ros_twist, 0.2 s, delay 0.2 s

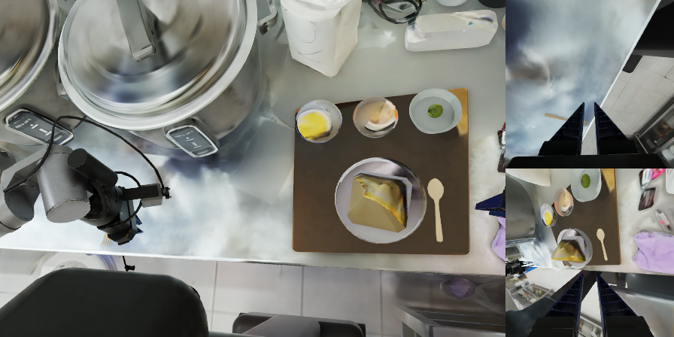R 278 -414 191, 18 47 -86, -21 -84 -50, 26. L 241 268 58, -13 -2 -99, -92 -38 13, 21. Camera 158 -197 851, 26 24 -93, 6 -97 -23

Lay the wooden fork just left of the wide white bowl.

right_twist: {linear: {x: 0.000, y: 0.000, z: 0.000}, angular: {x: 0.00, y: 0.00, z: 0.00}}
right_gripper: {position: 0.026}
left_twist: {linear: {x: 0.014, y: 0.082, z: 0.019}, angular: {x: 0.07, y: -0.05, z: 0.41}}
left_gripper: {position: 0.022}
